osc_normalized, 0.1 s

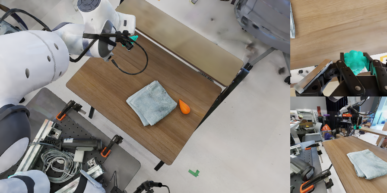R 696 102 153, 28 -5 -96, 20 98 1, 42. Camera 381 -259 948, 22 18 -96, 64 -77 0

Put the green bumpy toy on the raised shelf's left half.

[0.084, 0.000, 0.030, -0.001, -0.009, 0.039, 0.96]
